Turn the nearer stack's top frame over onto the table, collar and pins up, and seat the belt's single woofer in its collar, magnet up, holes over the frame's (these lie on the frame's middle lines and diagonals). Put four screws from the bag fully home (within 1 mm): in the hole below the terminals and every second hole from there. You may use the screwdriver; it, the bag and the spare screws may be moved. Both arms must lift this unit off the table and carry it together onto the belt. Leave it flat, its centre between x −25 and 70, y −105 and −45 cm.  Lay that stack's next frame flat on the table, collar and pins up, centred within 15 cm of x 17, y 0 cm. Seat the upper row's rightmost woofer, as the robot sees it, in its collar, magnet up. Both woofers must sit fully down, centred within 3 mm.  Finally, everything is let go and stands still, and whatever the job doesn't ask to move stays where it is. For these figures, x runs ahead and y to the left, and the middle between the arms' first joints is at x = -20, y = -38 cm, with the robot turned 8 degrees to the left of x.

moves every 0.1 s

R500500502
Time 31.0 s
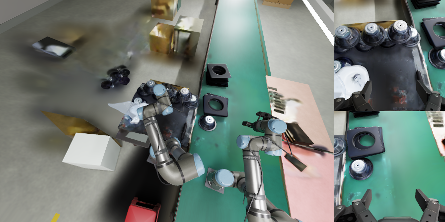C557 R659723360518588544593499463087 L500720423517587546593502462087

R499502509500503502500
R498504520499507505500
R496507532498511508500
R495510542498514509500
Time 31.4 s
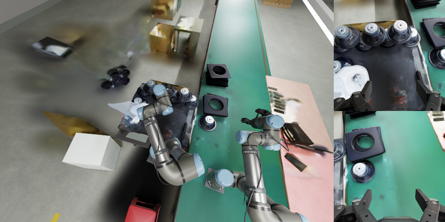C557 R658725368516590541589505455087 L500720423517587546593502462087

R494515551497517511500
R492521558497519512500
R491527564496522513500
R490535568495524513500
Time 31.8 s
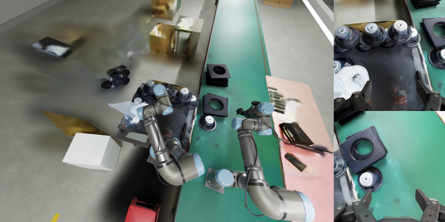C557 R655733389512593534574515434087 L500720423517587546593502462087

R489542571494526514500
R487550572493527513500
R486556571493528513500
R485563569492528511500
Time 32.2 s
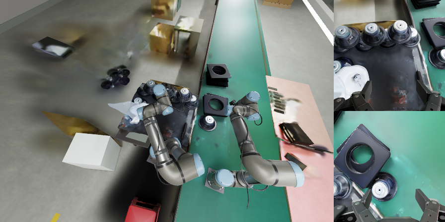C557 R651751414506597522544518412087 L500720423517587546593502462087

R485568565492527511500
R484571559492527509500
R484571553492526509500
R484569545492524507500
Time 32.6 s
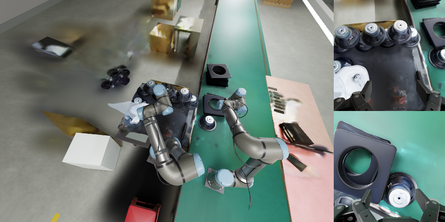C557 R646776435500599512511512401087 L500720423517587546593502462087

R486565538493521506500
R487560531494519504500
R490550524495515503500
R491538517496511503500
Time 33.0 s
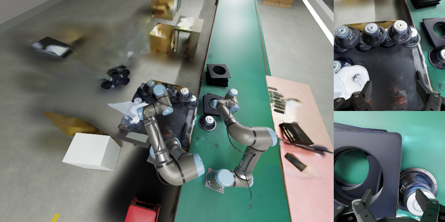C557 R642796445496600505488504401087 L500720423517587546593502462087

R495523510497507502500
R497511504499503501500
R499503502
hold
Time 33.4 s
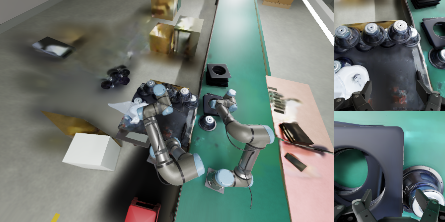C557 R641801447495600503484502401087 L500720423517587546593502462087

hold
hold
hold
R499506500500500500488
R499512499500500500488
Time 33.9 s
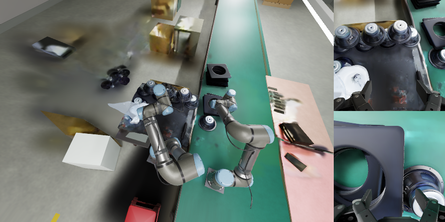C557 R641801447495600503484503401086 L500720423517587546593502462087

R499517499499500499489
R500513499
R500513499
R500513499
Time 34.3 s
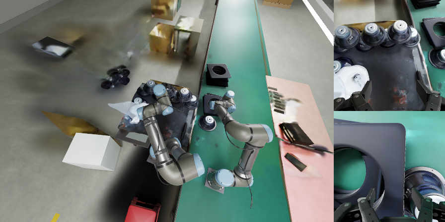C557 R641806447496600503484502401075 L500720423517587546593502462087

R499518498
R499513499
R499513499
R499513499
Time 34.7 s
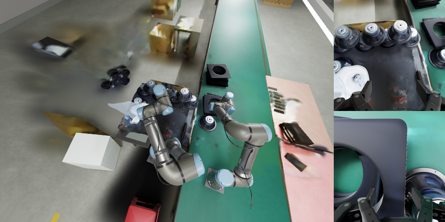C557 R640811447496600503484502401075 L500720423517587546593502462087

R499518499
R499513499
R500507499
hold
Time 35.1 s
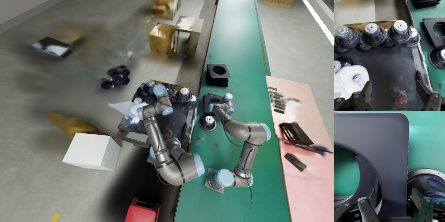C557 R640815447496600503484502401075 L500720423517587546593502462087

R500500499500500500460
R500498499500500500460
R500492500500500500460
R500486500500500500460
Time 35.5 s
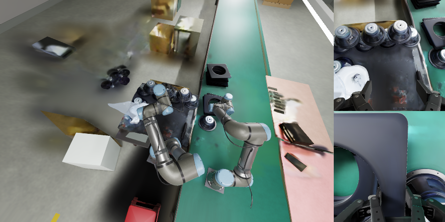C557 R640814446496600502484501401048 L500720423517587546593502462087

R500481501500500500460
R500481501500500500460
R500482501501500500460
R500483501
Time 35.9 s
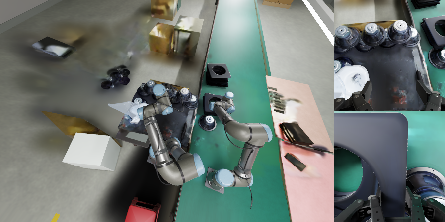C557 R640808446496600502484502401048 L500720423517587546593502462087

R500482501
R500481501
R500480501
R500480501
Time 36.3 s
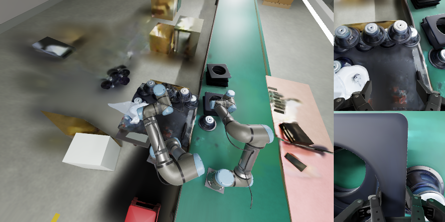C557 R640802446496600502484502401048 L500720423517587546593502462087

R500481500
R500483501
R500490500
R500495501
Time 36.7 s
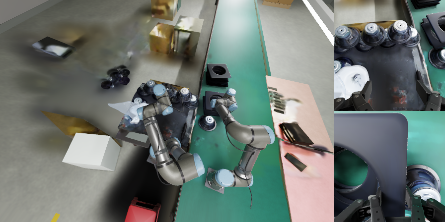C557 R640798446496600502484502401048 L500720423517587546593502462087

R500498500
R500498501
R500498501
R500498501
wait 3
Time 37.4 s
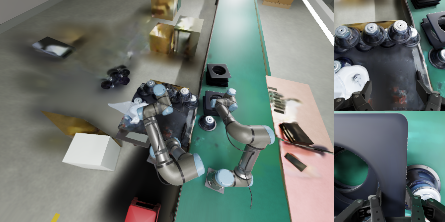C557 R640797447496600503484502401048 L500720423517587546593502462087

hold
R499496497499500501490
R496487489498501504490
R491472478496503508490
R487455465495505513490
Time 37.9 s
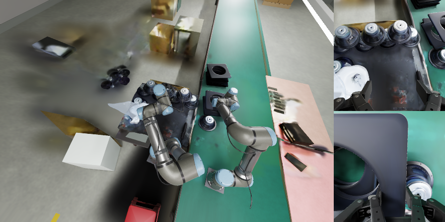C557 R638791442490599500482498402048 L500720423517587546593502462087

R481440453493507517490
R477426443492508521490
R472415433491510524490
R468404426491511527490
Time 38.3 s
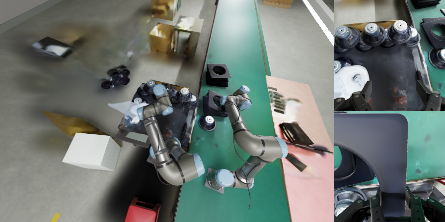C557 R629764421463593493474482405048 L500720423517587546593502462087

R465396421491513528490
R463392418490514529490
R462389417490516528490
R463390419491516528490
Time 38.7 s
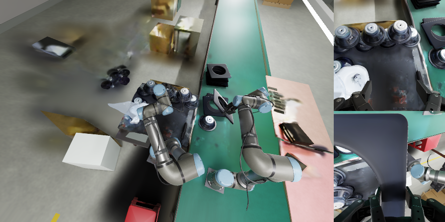C557 R615725392432573492468461414048 L500720423517587546593502462087

R465394423492516527490
R468403430493515526490
R471413437493515524490
R476426447494513520490
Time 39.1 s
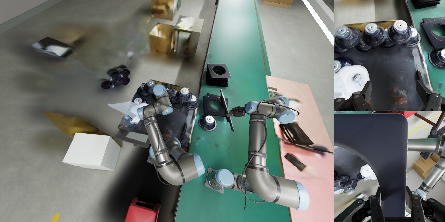C557 R605694369414550500468445423048 L500720423517587546593502462087

R481441456495511517490
R487457469497508512490
R493474481498506508490
R498489493499503503490
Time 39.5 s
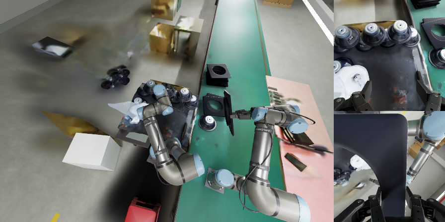C557 R599676356407535508470437429048 L500720423517587546593502462087

R500498498
hold
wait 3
L503500500500500499500
L512501501499500495500
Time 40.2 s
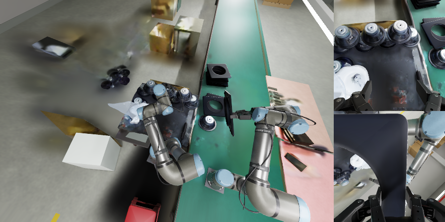C557 R599675355407535509469436429048 L501720423518587546593501462087

L526503502499501490500
L540504502497502485500
L553503501496502480500
L563501498494502475500
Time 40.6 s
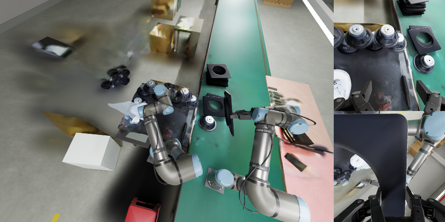C557 R599675355407535509469436429048 L512721423532585543591486461087

L572497495492502472500
L578494490488502469500
L582489485485502467500
L582483480482502465500
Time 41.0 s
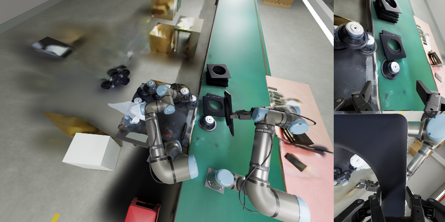C557 R599675355407535509469436429048 L543718419566569530574444464087

L581476475478503464500
L577470473475503464500
L572465471472503465500
L564462471470504467500
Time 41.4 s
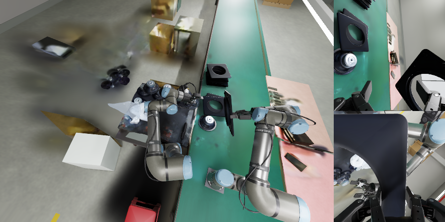C557 R599675355407535509469436429048 L571707409592539509540409486087

L556459472468505469500
L547458475467505470500
L540458478467505472500
L531461482467506475500
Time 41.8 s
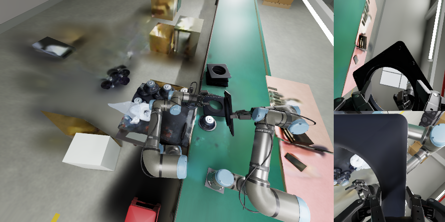C557 R599675355407535509469436429048 L587691400600503494505403524087

L525464486468506478500
L519469490471506480500
L515473494474506483500
L511478497478506485500
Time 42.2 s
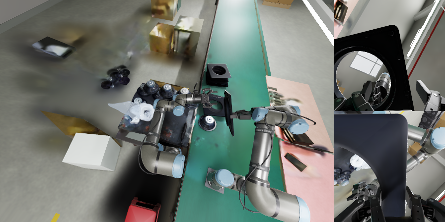C557 R599675355407535509469436429048 L594680397597476490486419557087

L507483499481505489500
L505489500486503492500
L503493501491502495500
L502498501496501498500
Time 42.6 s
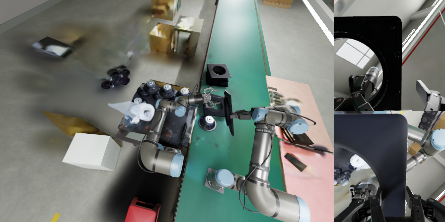C557 R599675355407535509469436429048 L596676396594466491481430569087

L500499500
hold
hold
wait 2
L503499501
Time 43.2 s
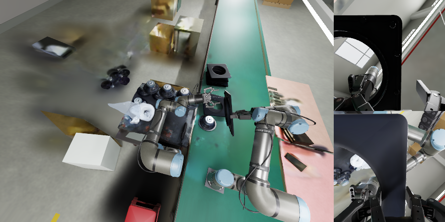C557 R599675355407535509469436429048 L596676396594466491481431570087

L511496501
L522492500
L529490498
L529492496501501500500
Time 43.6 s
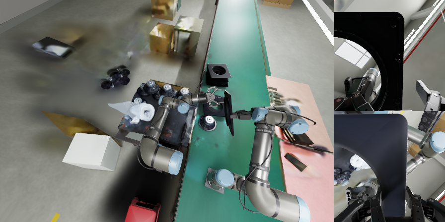C557 R599675355407535509469436429048 L604674396594466491482431570087

L521494496
L511497498
L503498500
hold
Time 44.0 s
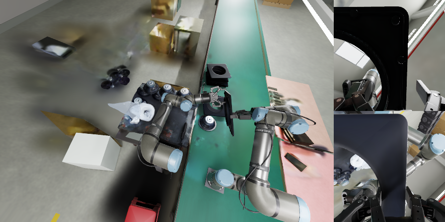C557 R599675355407535509469436429048 L607673396594466490482431570087

hold
hold
L500499500501500500460
L500499500501500500460
L500500500500500501460
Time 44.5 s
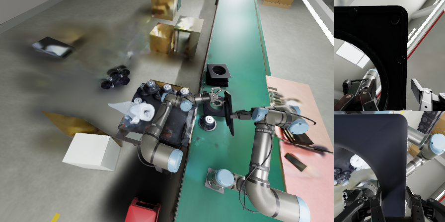C557 R599675355407535509469436429048 L607673396594466490482430570064

L500500500500500501460
L500500500500500500460
L500499500501499500460
L500500500500499500460
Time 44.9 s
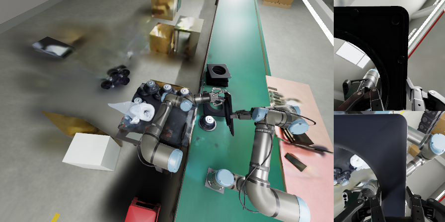C557 R599675356407535509469436429048 L607673396594466490482430570048

L500500500500500500460
hold
hold
hold
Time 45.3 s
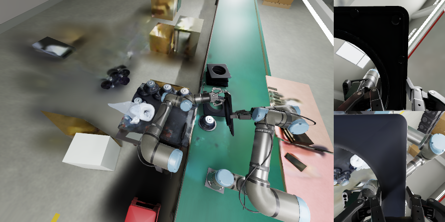C557 R599675356407534509469436429048 L607673396594466490482430570048

hold
R500499500500500500539
R500499500500500500539
R500499500500500500539
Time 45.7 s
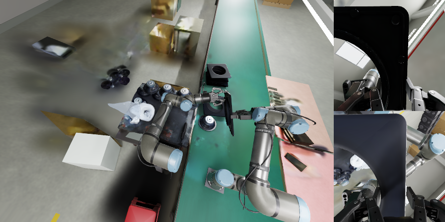C557 R599675355407534509469436430056 L607673396594466490482430569048

R500500500500500500531
R500500500500500500517
hold
hold
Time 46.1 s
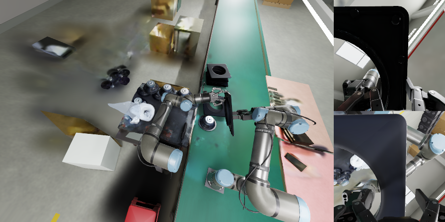C557 R599675355407534509469436430087 L607673396594466490482430569048

hold
L501502500
L502508500500501502490
L503516500500503505490
L504525500500506509490
L504534502499507511490
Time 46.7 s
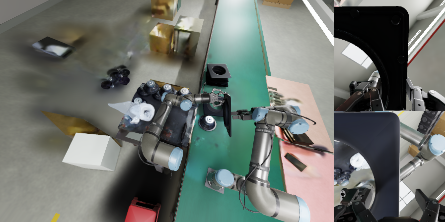C557 R599675355407534509469436430087 L608677396595471487488429570048

L504542504499508514490
L502551505500508516490
L499560508500509519490
L496567510500509521490
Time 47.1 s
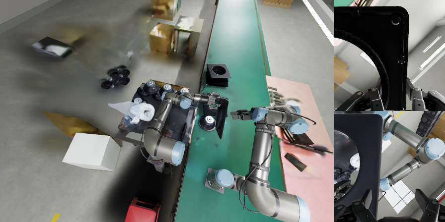C557 R599675355407534509469436430087 L609698398597493476513430570048

L492575514498508524490
L486582518499506526490
L480586523499504528490
L473591528499503530490
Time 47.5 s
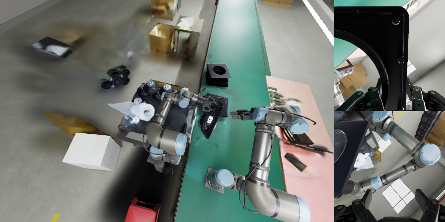C557 R599675355407534509469436430087 L604727405592524469540439569048

L467593532499501532490
L459594537499499533490
L453592541500496533490
L446590544500493533490
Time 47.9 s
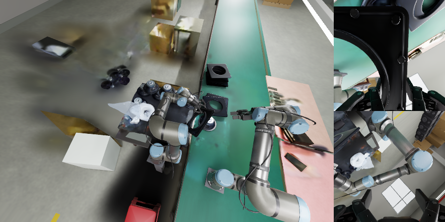C557 R599675355407534509469436430087 L589760418575559470559461570048

L441585546501491533490
L436580546502490533490
L433573546503489532490
L432565546504487530490
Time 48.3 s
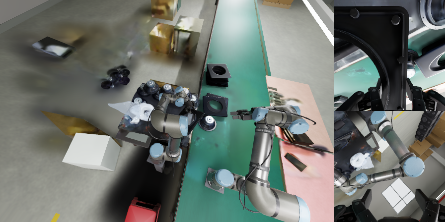C557 R599675355407534509469436430087 L566789435549585480561483577048

L432558544504486528490
L433550541504486526490
L436542536504486524490
L441535532505487521490
